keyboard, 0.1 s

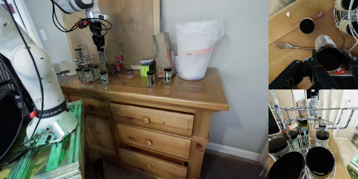R -238 136 886, -1 100 2, -60 -2 80, 45. Camera 357, -5 45 89, 99 10 0

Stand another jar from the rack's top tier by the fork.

> d4 f22 x40
